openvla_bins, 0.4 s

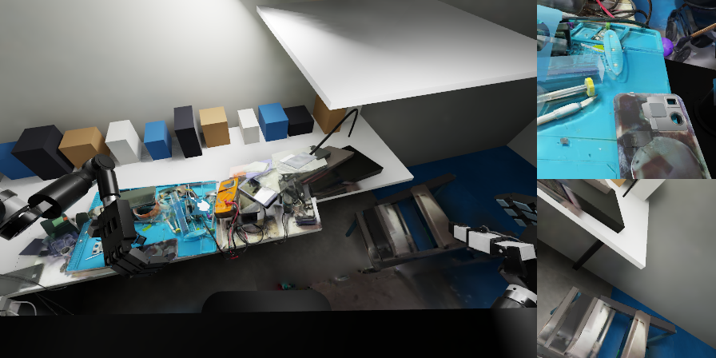R 486 110 548, -22 0 98, -97 8 -22, 114, tips -112 -40 144, -161 -173 131, -136 -196 131, -110 -215 123. L -381 214 742, 41 23 88, 83 31 -47, 94, tips -113 50 140, -144 155 135, -118 175 135, -92 193 127. Base. Camera 748, 1 -63 -78

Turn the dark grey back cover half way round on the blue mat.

128 128 128 128 128 128 255 128 128 128 128 128 128 128 128 128 128 128 128 132 128 138 128 124 127 208 129 129 127 128 128 128 128 128 128 128 128 128 128 128 128
